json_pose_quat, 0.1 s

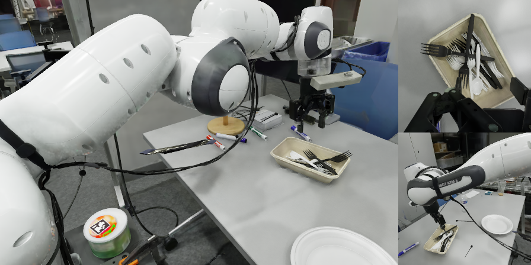R 770 127 150, -5 -16 -99, -97 26 1, 74. Camera 100 -328 572, 44 75 -49, 85 -53 -6
{"arm": {"position": [0.770, 0.127, 0.150], "rotation": [0.068, 0.606, -0.791, 0.048], "gripper": 0.074}}

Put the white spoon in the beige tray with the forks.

{"arm": {"position": [0.769, 0.128, 0.150], "rotation": [0.069, 0.606, -0.791, 0.049]}}
